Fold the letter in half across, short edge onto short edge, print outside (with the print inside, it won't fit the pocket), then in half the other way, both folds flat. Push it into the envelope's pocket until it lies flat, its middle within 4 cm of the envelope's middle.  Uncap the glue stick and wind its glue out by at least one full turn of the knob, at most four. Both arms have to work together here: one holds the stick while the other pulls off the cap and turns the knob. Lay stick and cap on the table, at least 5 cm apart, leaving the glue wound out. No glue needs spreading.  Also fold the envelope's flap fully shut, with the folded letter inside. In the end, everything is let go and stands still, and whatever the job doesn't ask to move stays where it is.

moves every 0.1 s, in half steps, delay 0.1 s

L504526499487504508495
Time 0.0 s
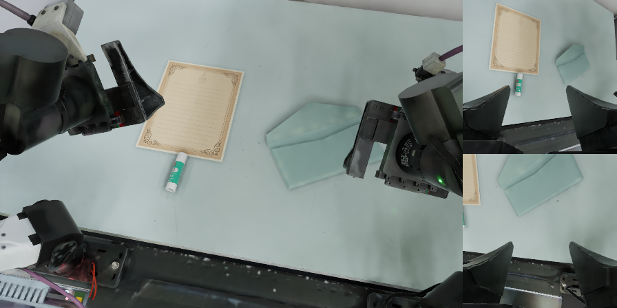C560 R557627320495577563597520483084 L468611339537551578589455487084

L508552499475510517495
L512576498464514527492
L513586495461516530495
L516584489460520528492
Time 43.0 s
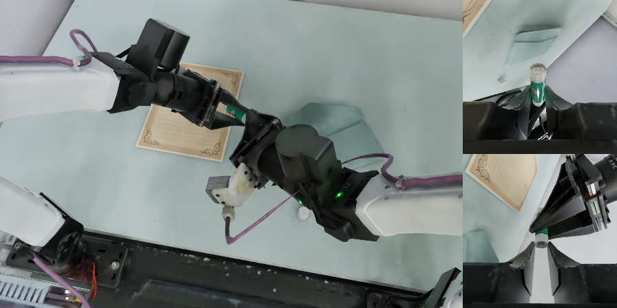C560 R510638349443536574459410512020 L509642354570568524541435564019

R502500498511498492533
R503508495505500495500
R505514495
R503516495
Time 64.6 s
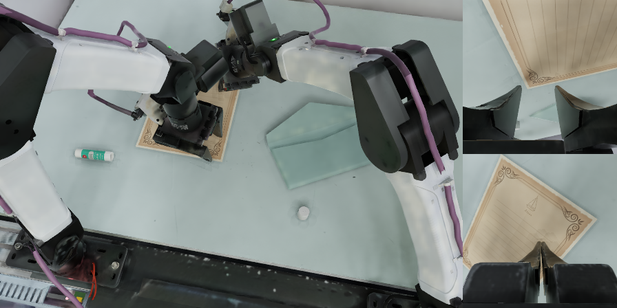C560 R497665392454572552588529538000 L493667353506599513536485592049

R511554496491500494500 L489536486495500505500
R511552496491500494500 L489534486495500505500
R511548496493500493500 L489530484495500505500
R509546496493500495500 L489528484495500505500
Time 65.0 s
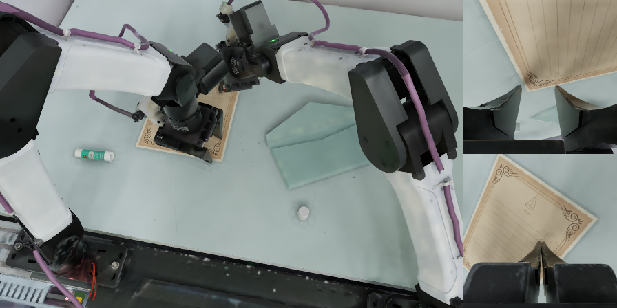C560 R497666392454572551588529538000 L493668353506599513536485592049

R510544498493500495500 L487528484495500505500
R510544498493500495500 L487528484495500505500
R510540498493500495500 L489524486495500505500
R506528499 L495512493
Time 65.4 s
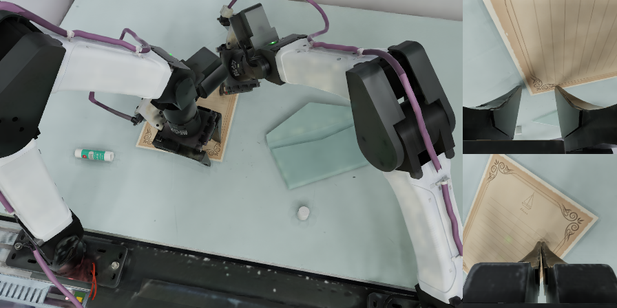C560 R498668392454573550588530537000 L492670352505599512536487592049

R506528497497500494500 L495512493
R506526497497500494500 L495512493
R507526495497500494500 L495512493
R507526495495500495500 L495512493
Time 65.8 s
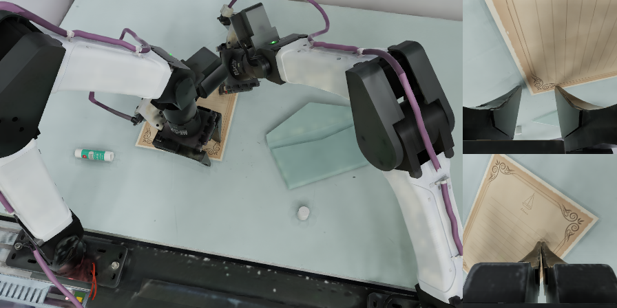C560 R498668392453573550588530538000 L492670352505599512536487592049

R507526493495500495500 L495512493
R509526492495500495500 L495512493
R509526492495500493500 L495512493
R509526492495500493500 L495512493
